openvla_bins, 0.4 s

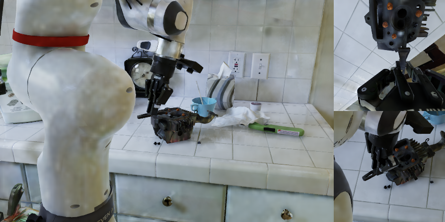R -45 -2 934, -26 95 19, 49 30 -82, 21. Camera 429, 0 -94 -34

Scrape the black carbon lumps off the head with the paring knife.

128 128 128 128 128 128 0
